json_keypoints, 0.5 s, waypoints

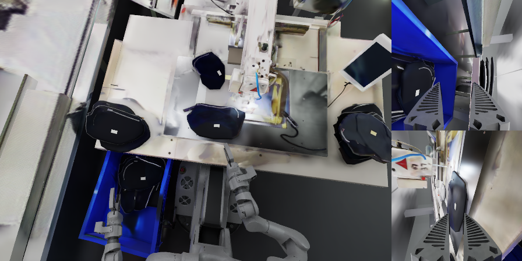R 516 -8 529, 85 35 -39, -36 -15 -92, 36. L 190 572 393, 88 29 -38, 36 12 93, 84. Camera 289 110 1719, 24 5 -97, 15 -99 -1
{"right": {"points": [413.8, -50.3, 575.7, 526.3, -4.4, 555.3, 506.3, -12.6, 503.6]}, "left": {"points": [84.0, 537.3, 438.5, 208.2, 578.0, 441.1, 171.0, 566.1, 345.3]}}

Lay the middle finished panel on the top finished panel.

{"right": {"points": [479.5, -22.1, 583.1, 591.3, 25.1, 560.8, 570.3, 16.0, 508.8]}, "left": {"points": [84.1, 537.4, 438.3, 208.6, 578.0, 441.7, 170.7, 566.0, 344.2]}}
